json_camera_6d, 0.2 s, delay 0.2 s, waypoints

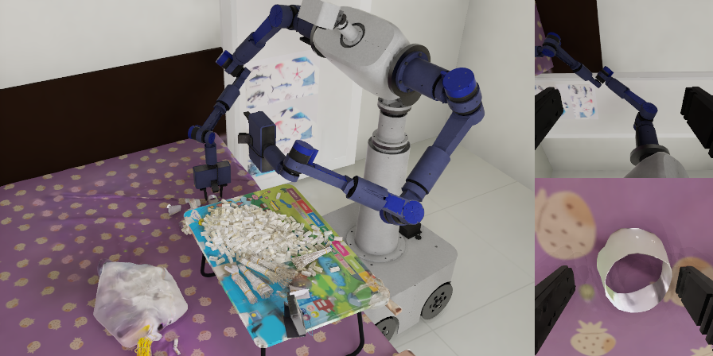R -227 75 2412, 0 83 56, -94 18 -27, 58. L -57 -155 1683, -40 -51 76, 0 -83 -56, 65. Camera 1452, 0 -83 -56
{"right": {"position": [-0.227, 0.075, 2.412], "rotation": [0.330, 0.534, -0.779, -0.944, 0.182, -0.275], "gripper": 0.058}, "left": {"position": [-0.057, -0.155, 1.683], "rotation": [-0.915, 0.223, -0.338, 0.005, -0.829, -0.559], "gripper": 0.065}}

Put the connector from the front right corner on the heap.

{"right": {"position": [-0.228, 0.000, 2.362], "rotation": [0.327, 0.532, -0.781, -0.945, 0.175, -0.277], "gripper": 0.060}, "left": {"position": [-0.057, -0.155, 1.687], "rotation": [-0.916, 0.223, -0.333, -0.003, -0.834, -0.552], "gripper": 0.066}}
